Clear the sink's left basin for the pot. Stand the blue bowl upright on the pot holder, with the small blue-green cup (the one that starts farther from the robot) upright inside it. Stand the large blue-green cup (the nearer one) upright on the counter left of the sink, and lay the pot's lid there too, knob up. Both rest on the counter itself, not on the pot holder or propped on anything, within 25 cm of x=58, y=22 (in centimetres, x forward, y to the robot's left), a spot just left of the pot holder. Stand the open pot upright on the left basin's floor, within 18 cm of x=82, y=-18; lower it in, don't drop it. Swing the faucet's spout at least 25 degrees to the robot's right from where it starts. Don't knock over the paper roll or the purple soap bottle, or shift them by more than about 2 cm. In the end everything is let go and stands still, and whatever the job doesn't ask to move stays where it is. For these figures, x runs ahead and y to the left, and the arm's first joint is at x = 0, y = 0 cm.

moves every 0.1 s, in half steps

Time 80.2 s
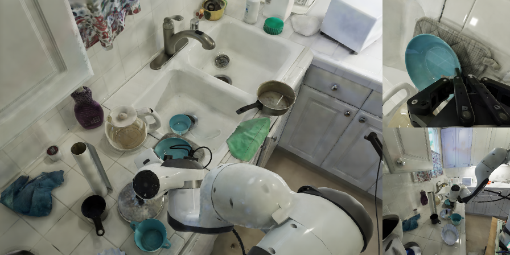C554 R483744379510584554485555418003e545621282

R501498496
R501496497
R501494497
R501494497500500500526
R502496499500502500526
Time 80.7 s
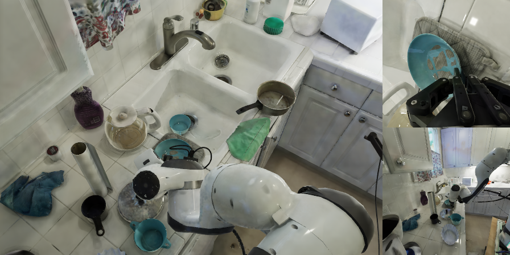C554 R483744379510584554485555418009e545620282

R502498499500502500523
R502502499499502498514
R502504499499500498505
R502504499
hold
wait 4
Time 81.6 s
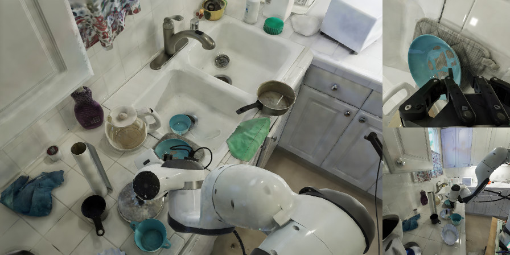C554 R484744378510584554485555418028e546620281

hold
hold
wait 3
R495478487500500500510
R492458473500500500510
R494418472496510508508
